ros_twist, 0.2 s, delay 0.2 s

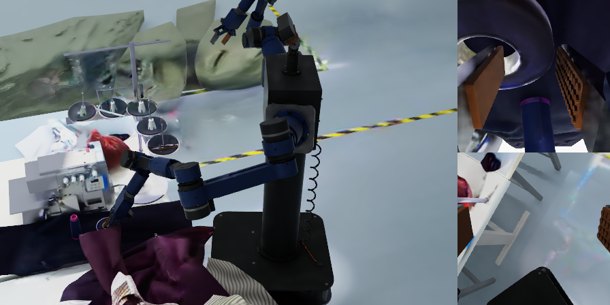R 246 -513 463, 56 -4 -83, -55 -76 -34, 75. L 628 270 61, 53 6 -85, -11 99 0, 35. Base. Camera 150 1747 1417, 2 -83 -56, -100 -2 0

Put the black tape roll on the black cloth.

right_twist: {linear: {x: 0.000, y: 0.000, z: 0.000}, angular: {x: 0.00, y: 0.00, z: 0.00}}
right_gripper: {position: 0.075}
left_twist: {linear: {x: -0.071, y: -0.010, z: 0.102}, angular: {x: 0.00, y: 0.00, z: 0.00}}
left_gripper: {position: 0.036}
cmd_vel: {linear: {x: 0.000, y: 0.000}, angular: {z: 0.00}}
